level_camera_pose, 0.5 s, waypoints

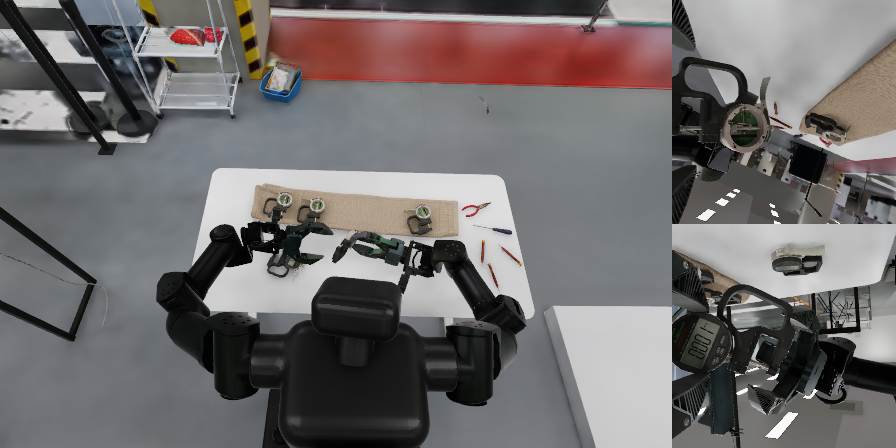R 68 1150 606, -96 -1 29, 3 -100 5, 55. L 5 1142 577, 94 34 3, 30 -87 39, 96. Camera 1304, 1 86 50, 100 -1 0
R517788401404499529503400505055 L501786394594534503530413539096

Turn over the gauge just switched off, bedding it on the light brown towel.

R517787402404498529503400504015 L510789394596529504526410535096
